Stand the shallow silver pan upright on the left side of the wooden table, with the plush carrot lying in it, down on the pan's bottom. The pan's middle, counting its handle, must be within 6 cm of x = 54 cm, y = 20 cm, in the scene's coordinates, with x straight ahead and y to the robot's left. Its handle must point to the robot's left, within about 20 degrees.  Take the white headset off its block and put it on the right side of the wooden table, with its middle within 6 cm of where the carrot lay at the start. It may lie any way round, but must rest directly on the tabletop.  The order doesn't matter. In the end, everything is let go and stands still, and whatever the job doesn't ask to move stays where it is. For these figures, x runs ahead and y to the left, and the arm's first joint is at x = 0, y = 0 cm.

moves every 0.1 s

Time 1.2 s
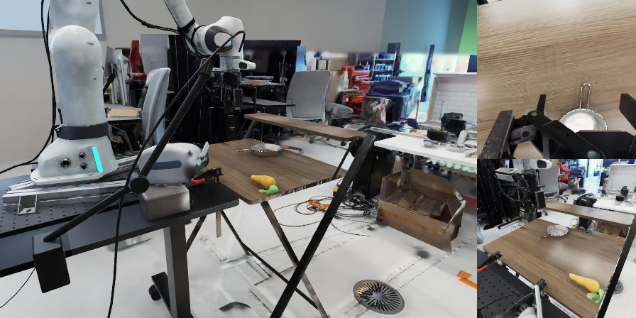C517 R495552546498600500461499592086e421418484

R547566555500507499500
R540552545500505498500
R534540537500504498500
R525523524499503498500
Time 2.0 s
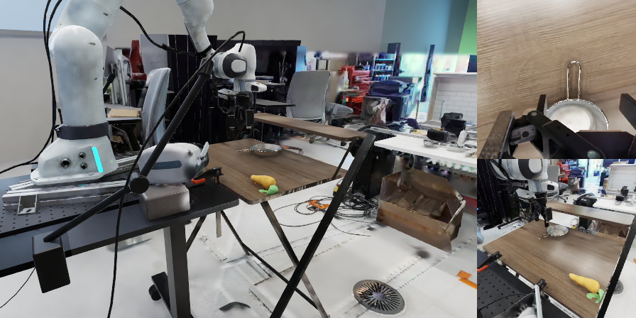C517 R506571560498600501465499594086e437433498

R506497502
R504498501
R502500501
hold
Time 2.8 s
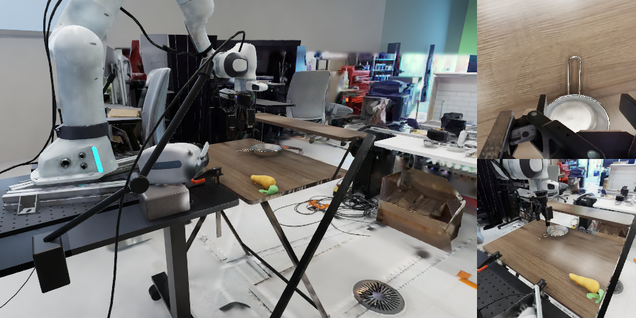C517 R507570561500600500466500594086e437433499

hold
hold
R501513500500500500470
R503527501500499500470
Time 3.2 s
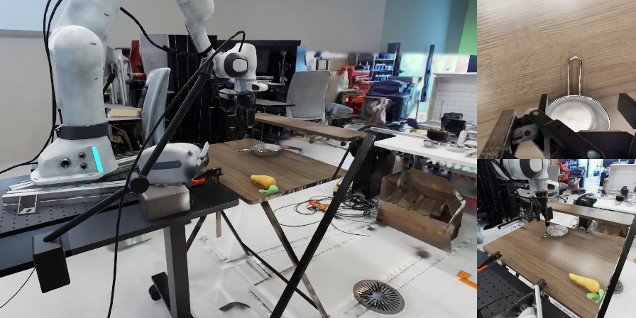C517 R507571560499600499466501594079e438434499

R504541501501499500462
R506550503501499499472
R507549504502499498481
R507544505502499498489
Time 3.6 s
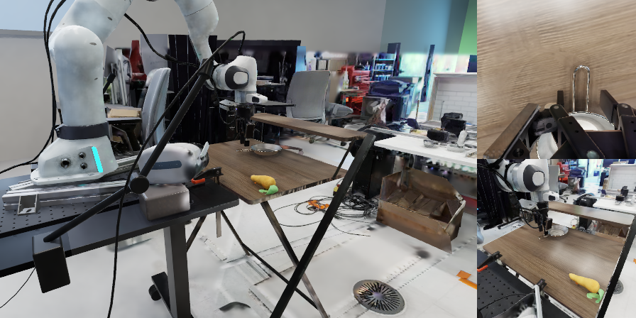C517 R507584559498600498466501594047e442440503

R507532506502499498500
R507522506502499498500
R506511506502499498500
R506505505503499498500
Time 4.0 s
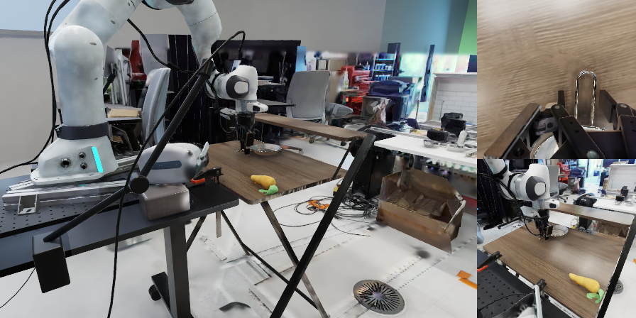C517 R507591560497600498466501594045e445445505

R505501505503499497500
R505500504503499497500
R504500503502499498500
R503501503
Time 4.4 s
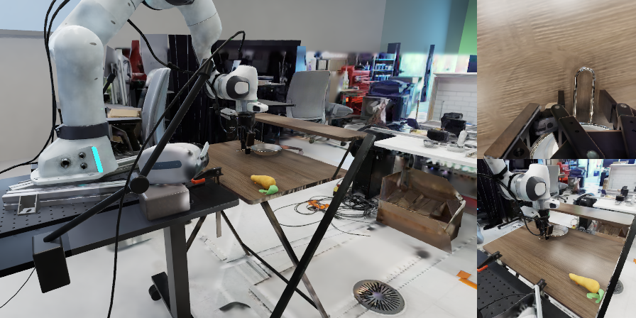C517 R508591560498600499466501594045e445445505

R502501502
hold
R500501500501499499460
R499501499501499500460
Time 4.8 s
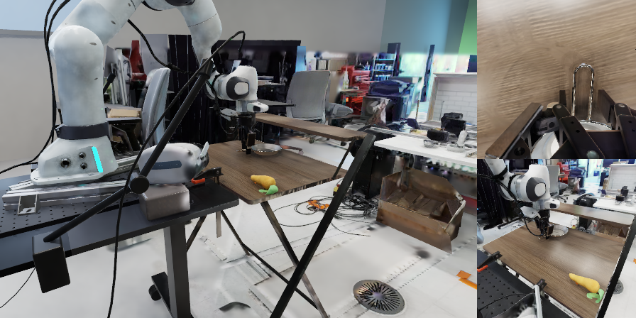C517 R509591561500600500465500594038e445446505

R499500498500500500460
R498499498500500500466
R498499498500500500476
R498499498500500500476
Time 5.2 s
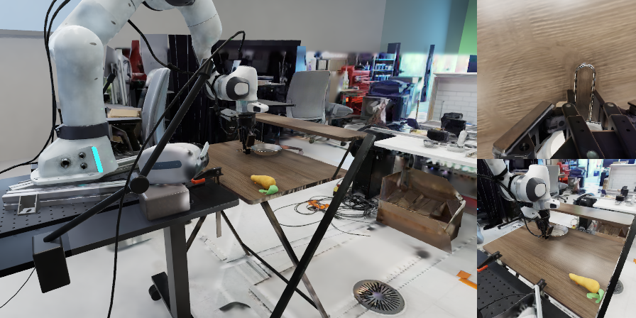C517 R509591561500600500465500594024e446446505

R498499498500500500476
R498499498
R498499498
R498499498
R498499498
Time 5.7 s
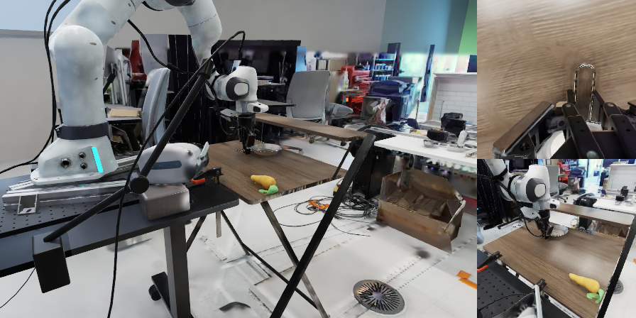C517 R509591561500600500465500594024e445446505

R498499498
R498499499
R498499499
R498499500
hold
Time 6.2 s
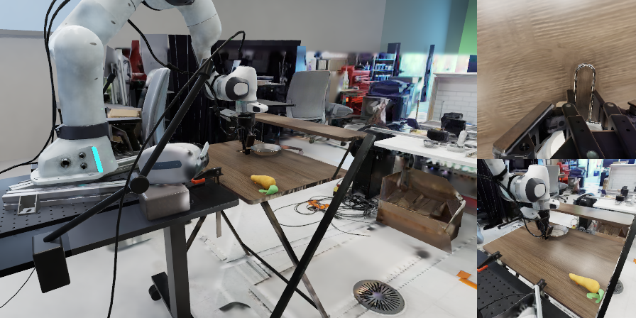C517 R509591561500600500465500594024e445445505

hold
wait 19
R501486501
R500473501500502500490
R491462508500512500490
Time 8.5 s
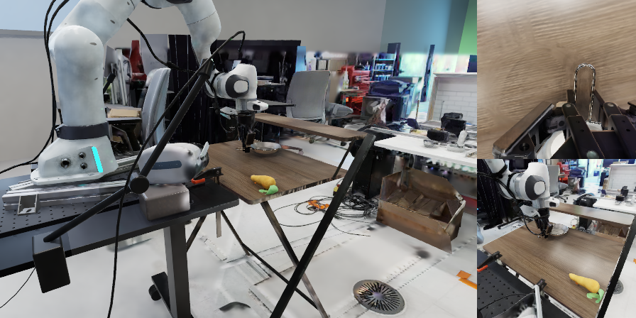C517 R509588561500600500466500594024e444443505

R481457514500522500490
R469467519500530500490
R462479521500535500490
R460491520499538500490
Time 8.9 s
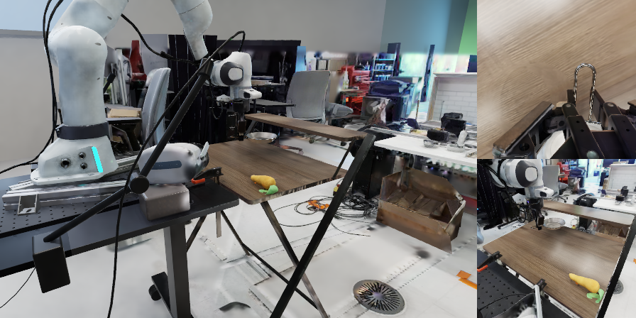C517 R501577568499600501495499600024e436437506

R462498519499539500490
R464501518499540500490
R466500518499540499490
R467499519499540499490
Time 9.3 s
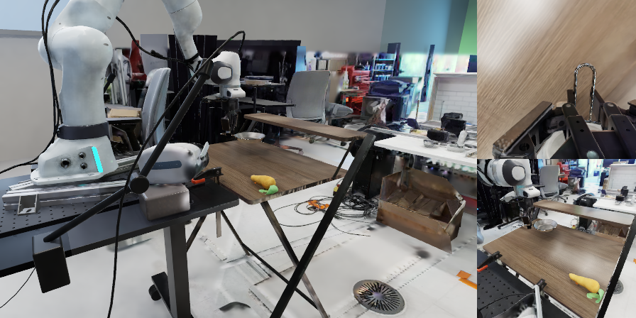C517 R491577575499600500530500595024e430436510

R468498519499540499490
R471498518500536499490
R474499515500533499490
R479502511500528499490
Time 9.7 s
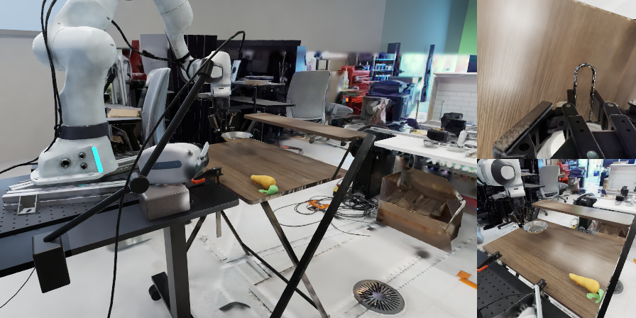C517 R480577583499600500566500575024e423435514

R483505508499524499490
R486510506499521499490
R488514506500518500490
R491522505500515500490
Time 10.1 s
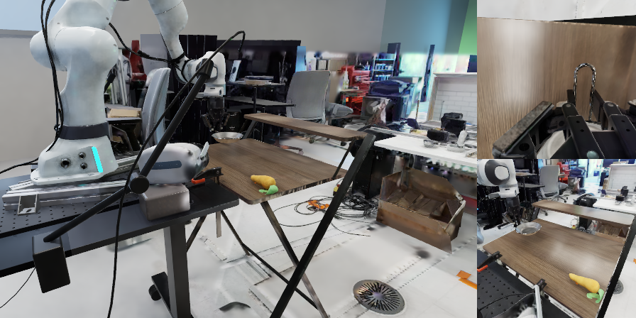C517 R474577585498600500580501560024e419436516

R495529505500512499490
R500533503500508498490
R504535504500504497490
R507532504501502497490
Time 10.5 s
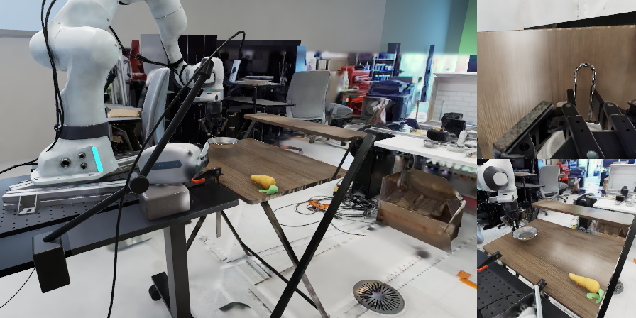C517 R471582585497600499585503553024e419438519

R508529506501501497490
R509524507
R509521509
R508516509
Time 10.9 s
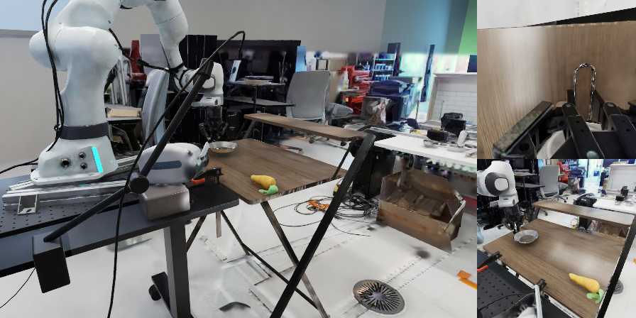C517 R471587584498600499585502553024e420440521

R508514509
R507512509
R507511509
R507511508
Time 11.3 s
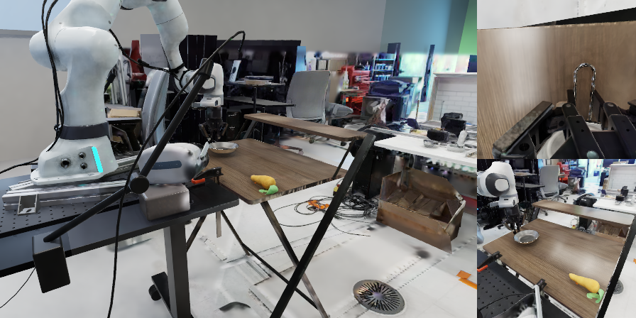C517 R471588584498600499585502553024e420441521

R506511508
R505511507
R503508505
R502505503500500500528
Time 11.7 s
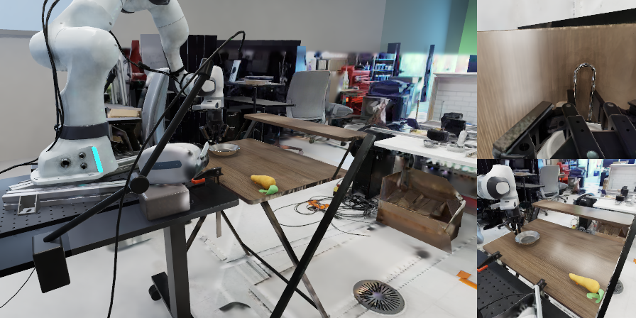C517 R473591586500600500585500553024e421443523

R501501502500500500528
R501498500500500500528
R500497499500500501520
R499498497500500501512
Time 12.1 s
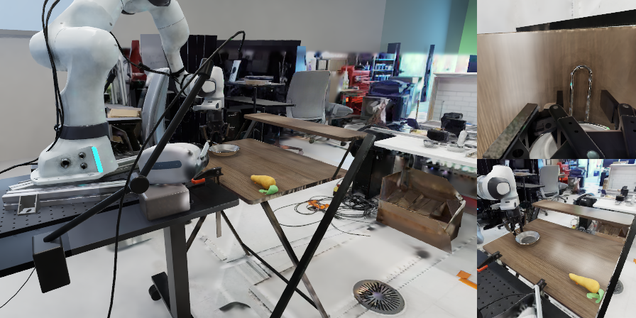C517 R473591587500600500585499553049e421444523

R499498497
R499498497
R498498497
R498498498
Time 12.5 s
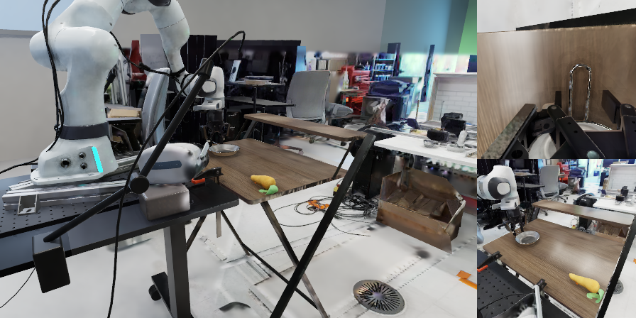C517 R474591587500600500585500552052e421444523

R497498498
R497498498
R498498498
R498498497
R499498497
R498498497
R498498497
R498499498
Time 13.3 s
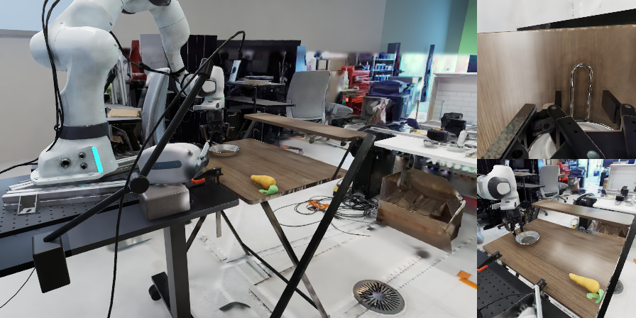C517 R473591587500600500585500552052e421444523

R499499498
hold
hold
hold
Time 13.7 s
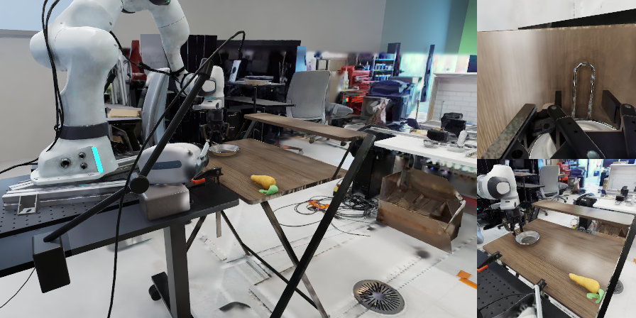C517 R473590586499600500585500553052e421443522

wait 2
R501486501
R501471500
R506450487
R511434472
R520443445499500499506
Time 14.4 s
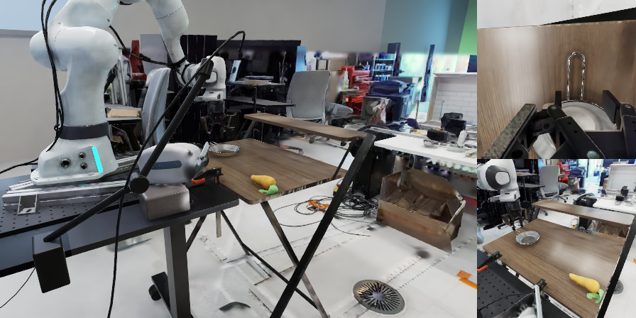C517 R475579584499600501585501552053e420436517

R526457424499499499506
R530477409499499499508
R532491403
R534497405499499498508
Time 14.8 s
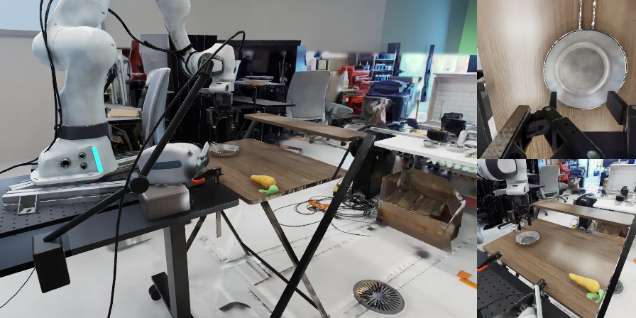C517 R484571559497600500585503552063e421426504

R535498409500498496500
R535498413500498496507
R536496414501498496500
R537496414501498496507
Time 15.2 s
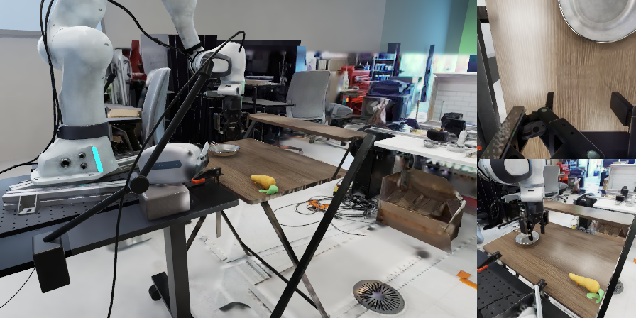C517 R494571531496600500585503553070e425423494

R539495414501498496500
R539495414501499496507
R540496415500499496500
R540497416500499496508
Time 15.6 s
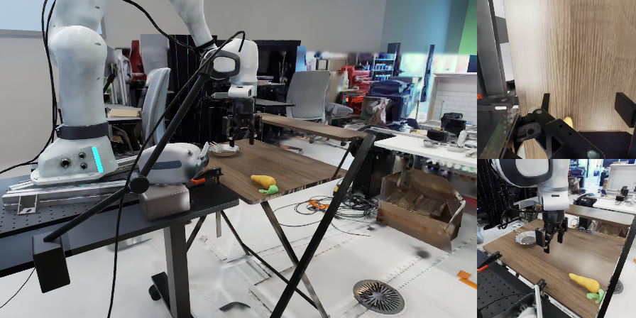C517 R503570507497600500584503554078e428421486

R541497416500499496500
R539498423500499496506
R539498428500499496500
R536499445500499497500
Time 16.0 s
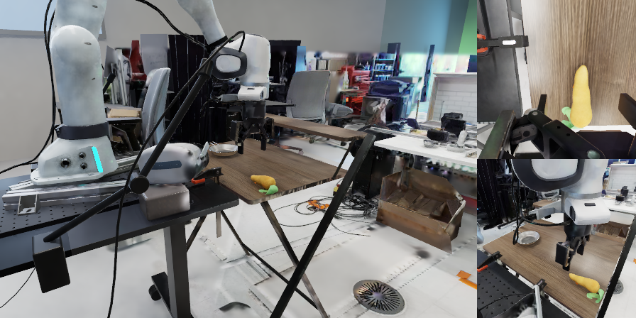C517 R511569482498600501584502554085e432421479

R532500458
R525503477
R519505490
R516506497
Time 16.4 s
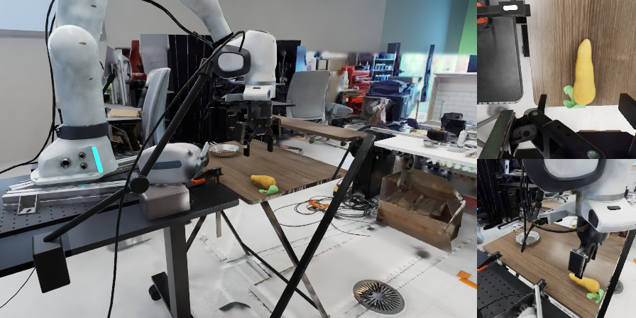C517 R516568472499600502584499555085e434421475

R514506499
R514506499
R512506499
R509505499
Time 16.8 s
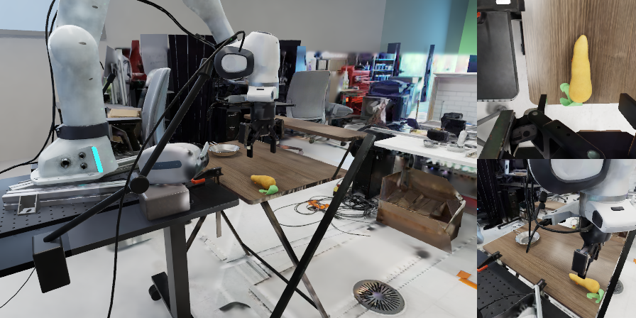C517 R519569472500600501584500555085e436423476

R505503500
hold
hold
R498497499
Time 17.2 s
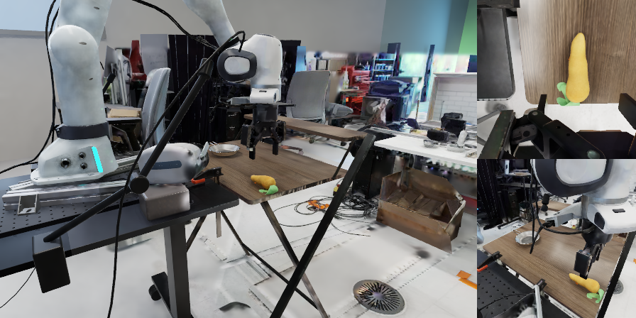C517 R520570472499600500583500555085e437424477

R498497499
R498497499
R498497500
R498497501
R498497501
R498497501
R498497501
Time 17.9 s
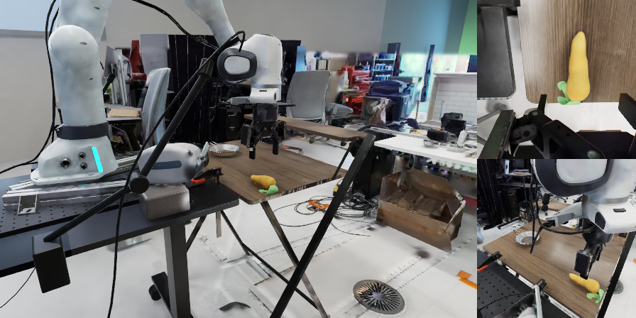C517 R520570471499600500583500555085e437424477

R498498501
R497499500
R497500500
R497500500
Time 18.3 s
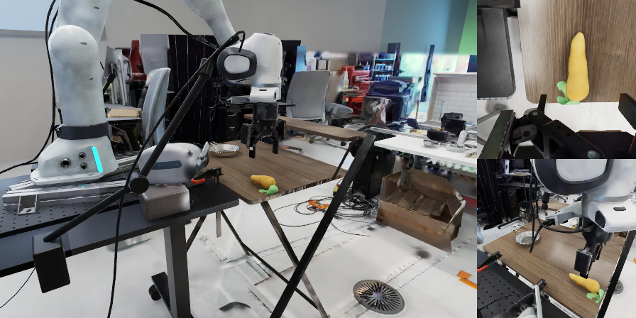C517 R520569472500600501584500555085e437423477

R498500500
R499500500
hold
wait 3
R503515502499500499493
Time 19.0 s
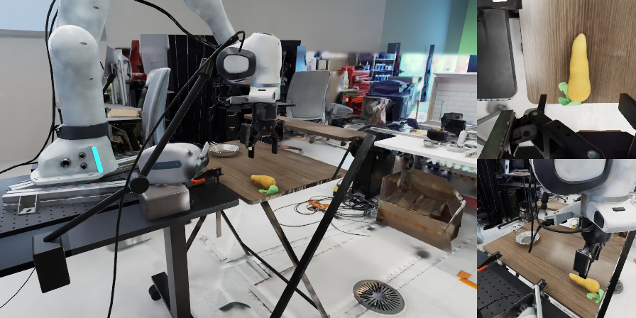C517 R519569472499600501584500555084e437424477

R505529504499500499493
R506544504499500499489
R509556503499500499494
R510557499499499499493
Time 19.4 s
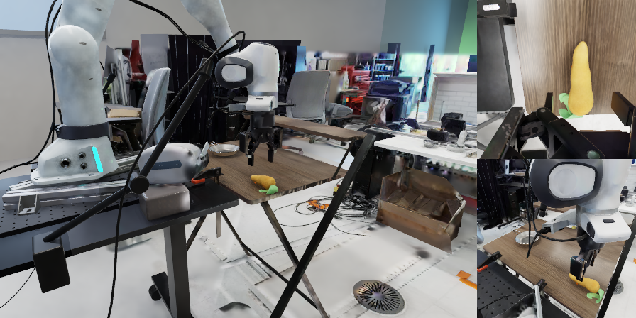C517 R518575474499600501584500553072e439426479

R512554496
R514543495
R515533496
R515523497
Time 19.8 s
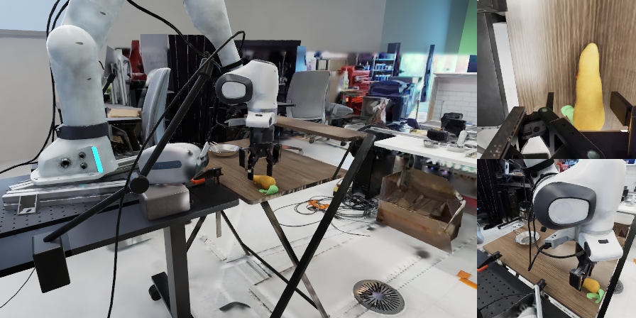C517 R518587473498600500585501553069e447433481

R514516498
R513512498
R512510498
R511510498
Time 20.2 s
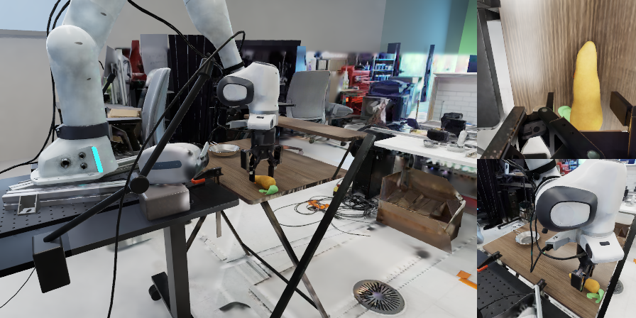C517 R519588474499600500584501553069e448434481

R509510498
R506509498
R503506499
R501502500500500500460
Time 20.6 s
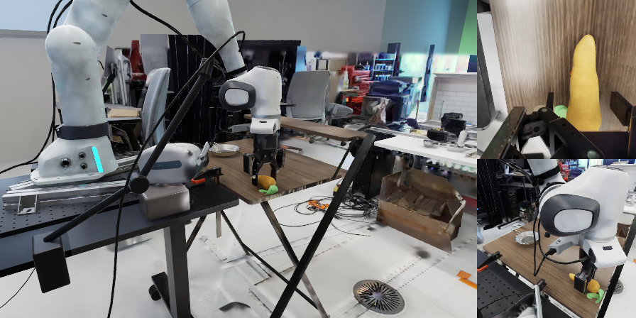C517 R521591473500600500584500555069e451436481

R500499501500500500460
R499497501500500500460
R499496501500500500460
R498497501500500500460
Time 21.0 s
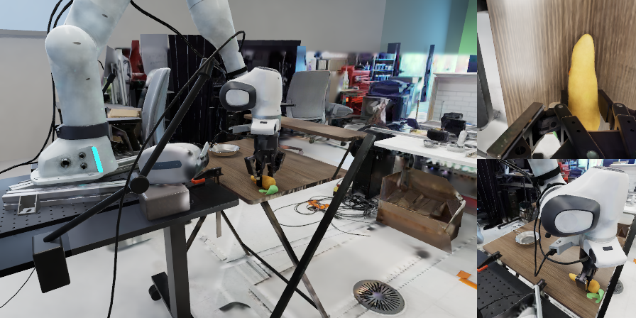C517 R522592473500600500584500555035e451437481

R498497501500500500461
R498497501500500500470
R498497501500500500473
R498497501500500500473
R498497501500500500473
R498497501
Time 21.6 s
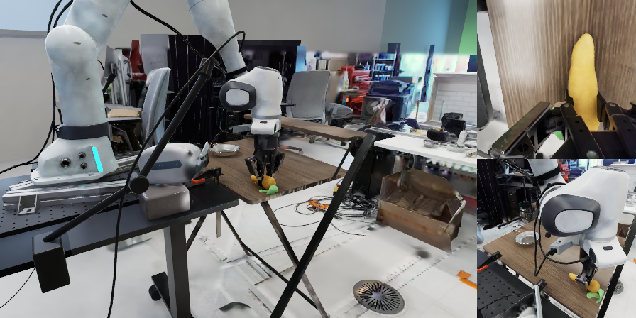C517 R522591473500600500584500555027e451437481

R498497500
R497498500
R496499500
R496499499
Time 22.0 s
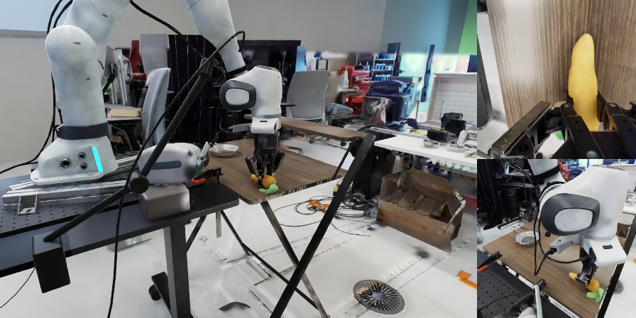C517 R522591473500600500584499555027e451436481

R497500499
hold
hold
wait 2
R501487499
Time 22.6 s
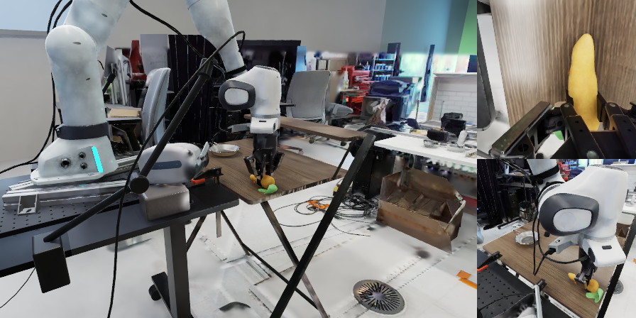C517 R521591473500600500584500555027e450435481

R500474500
R495454513500499501490
R487439526501498502490
R476446550503496504490
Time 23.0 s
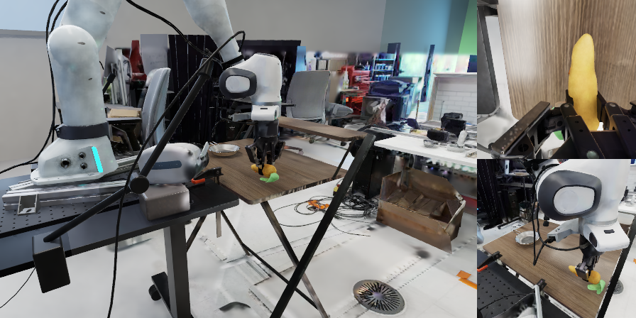C517 R522580477501600500583499556027e444430482

R467459567504495505490
R461477577505494505490
R460491580504493505490
R461499580503493506490
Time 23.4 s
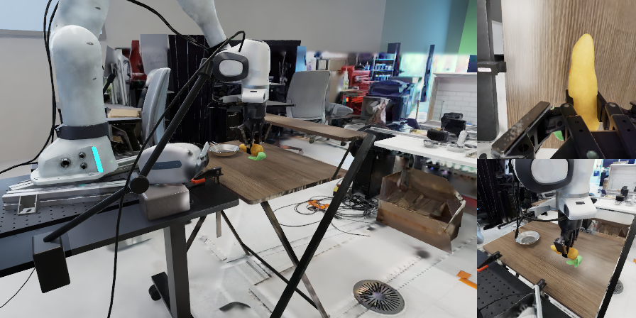C517 R511572500497600505578499562027e433423484

R463502580503493506490
R466501580503494506490
R468500580504494505490
R469499582505494505490
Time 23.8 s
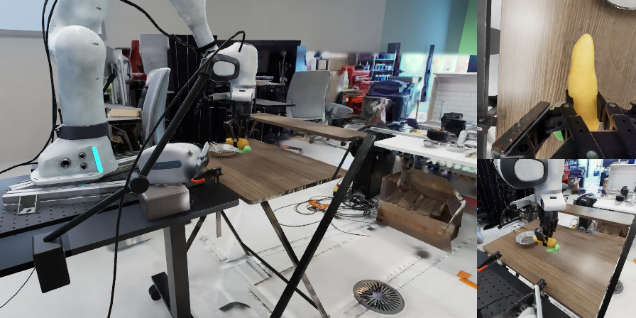C517 R499572524493599508572500569027e430423489

R471498584505494506490
R472499585505494506490
R474501586504494506490
R477504580504495506490
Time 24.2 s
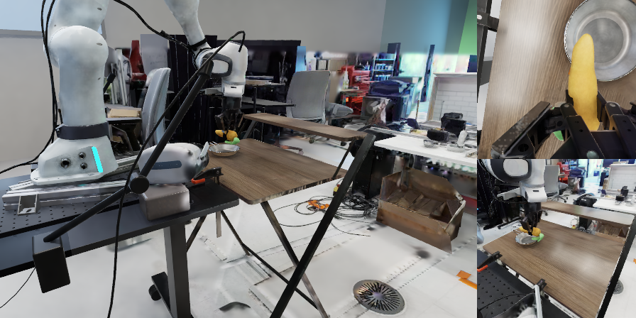C517 R490570545489599512567499574027e427423493

R480508574503496506490
R487510559502497505490
R492511547501498505490
R499511530501500504490
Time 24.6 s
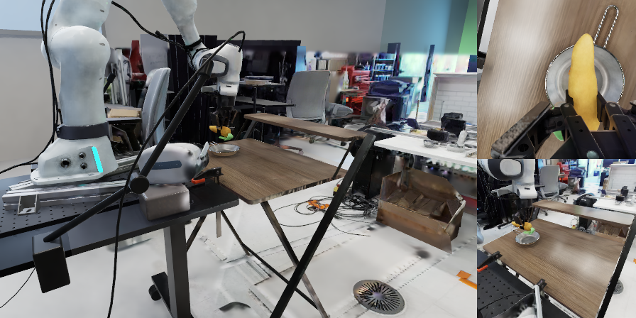C517 R482570564485598514562499578027e426426499

R503510519500501503490
R505509512500502503490
R505508509500502503490
R504507509500502503490
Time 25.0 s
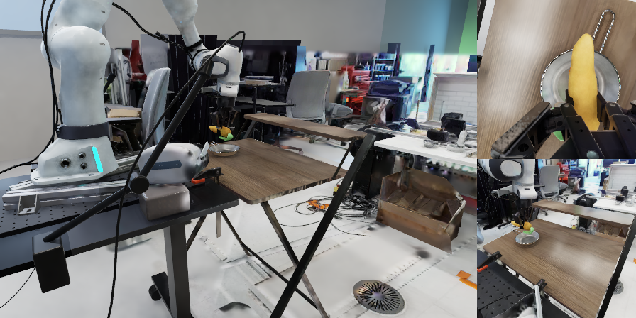C517 R482570565485598514562499578027e427427500

R504507508500502503490
R504506507
R503505505
R502503503
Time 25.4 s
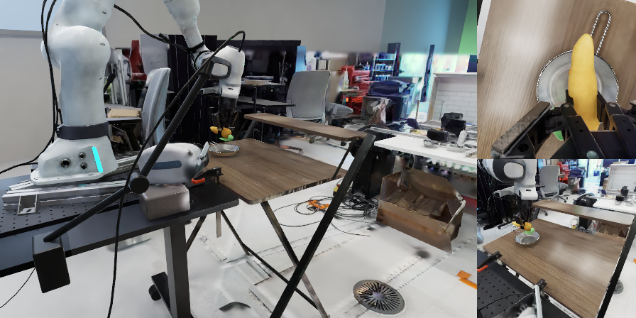C517 R483572567483598514563500578027e428429502

hold
hold
R499498499
R499498499
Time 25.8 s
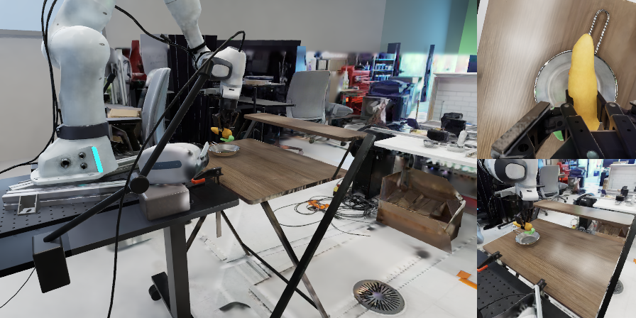C517 R483573568482597514563500577027e429429502

R499498499
R499498499
R499498499
R499498498
R499498498
R499498498
R499498498
R499498498
R499498498
R499498498
R498499498
R498500498
